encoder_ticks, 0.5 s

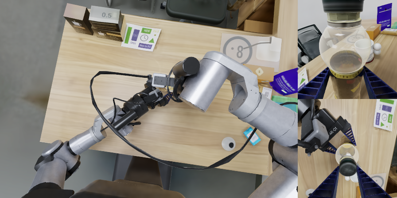R joints -101 -56 72 -98 -95 81 -115, 425 -87 269, 15 15 -98, 99 4 16, 40. L joints -21 24 -42 -102 3 15 80, 446 -74 153, 69 -70 -17, -72 -66 -21, 67. Camera 282 1 908, 10 1 -99, 15 -99 0
899,1413,2871,934,969,2970,738,40,1812,2324,1574,892,2079,2216,2963,67

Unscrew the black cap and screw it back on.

926,1439,2846,993,958,2991,1257,0,1812,2324,1573,892,2079,2215,2964,27
